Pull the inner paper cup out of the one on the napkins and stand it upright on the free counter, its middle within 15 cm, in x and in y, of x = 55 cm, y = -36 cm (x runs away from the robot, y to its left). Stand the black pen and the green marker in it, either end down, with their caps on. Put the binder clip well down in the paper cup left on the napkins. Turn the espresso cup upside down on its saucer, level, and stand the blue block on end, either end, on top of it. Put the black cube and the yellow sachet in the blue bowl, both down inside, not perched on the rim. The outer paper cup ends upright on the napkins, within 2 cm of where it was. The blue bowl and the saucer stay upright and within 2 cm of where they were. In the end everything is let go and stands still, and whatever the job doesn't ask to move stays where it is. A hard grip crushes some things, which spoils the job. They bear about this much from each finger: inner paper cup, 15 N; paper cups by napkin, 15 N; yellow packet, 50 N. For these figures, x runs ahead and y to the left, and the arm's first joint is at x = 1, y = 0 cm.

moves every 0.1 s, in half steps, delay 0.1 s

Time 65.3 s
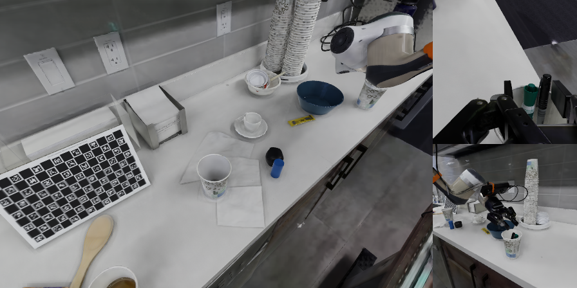C548 R657608439580547537541503409046e648506326

R488364468493504502500
R497408468493502502500
R503452470492502500500
R504484471492502500500
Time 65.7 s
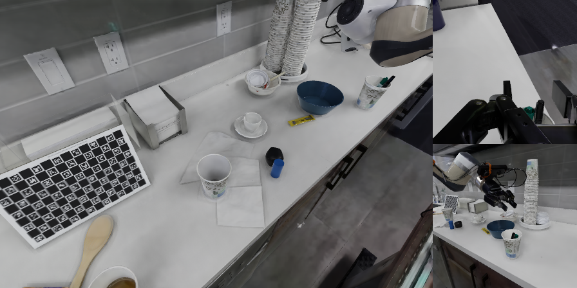C548 R654589438579547538541504409047e650502318

R504500471490504499500
R504502471492504500500
R504502471492504500500
R503500476494502500500
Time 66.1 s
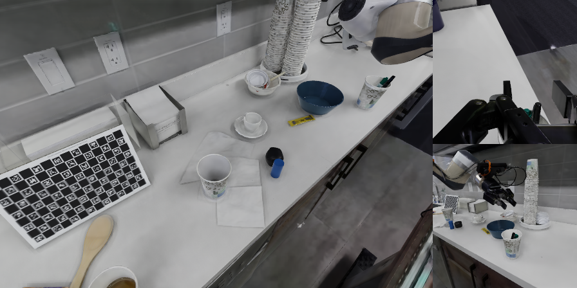C548 R654589437580548536540503408047e650502317

R503498481
R504496487
R504494493
R505494497
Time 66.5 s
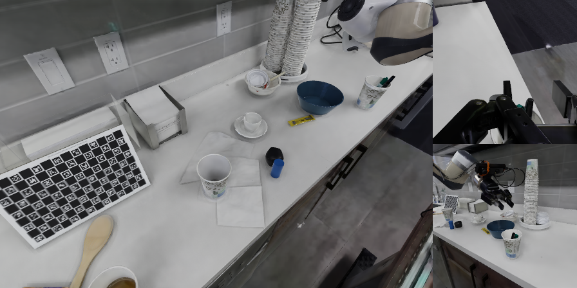C548 R654589435580548535540501408047e650501316

R503496500
hold
R499502501
R497504503
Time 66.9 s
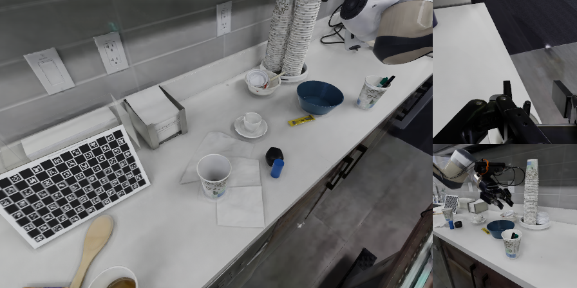C548 R655588434580548535540501408047e651501315

R497504503
R499504504
R499502504
R499502504
R499502504
R499504504
R499502504
R499502504
R499502504
R499502504
R494508500497500503500e499502504
R478528494492500509500e496502507
R455554481485500519500e493504510
R425580470478500531500e489506515
R394600459471500541500e485508519
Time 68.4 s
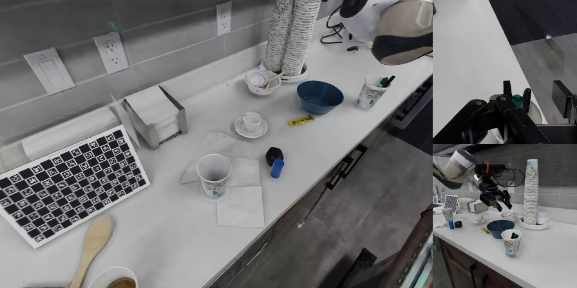C548 R651593433577555533540500408047e651501316

R368612449466500550500e483510522
R343614445463500556500e479514527
R324608442464500562500e478516528
R310596445467500564500e475516531
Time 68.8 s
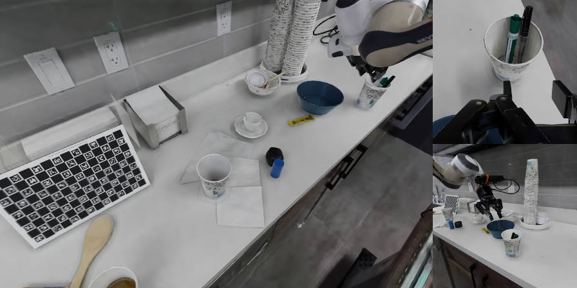C548 R629612423554581520540496408047e649502318

R309582450470500564500e475518531
R312566455474502562500e475518531
R324550463478504558500e476518530
R341538471480504552500e478518528
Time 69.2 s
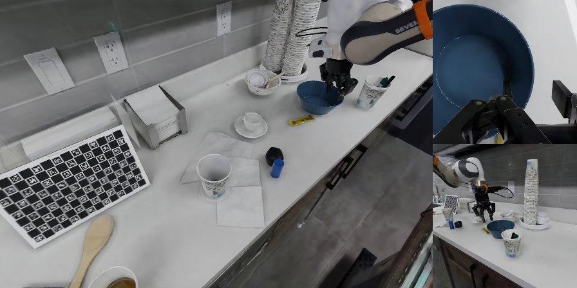C548 R601622415523597507539498408047e646504321

R364526478484504545500e479516524
R392520486488504535500e481514521
R424514491493502523500e485512516
R453510496495500512500e488508513
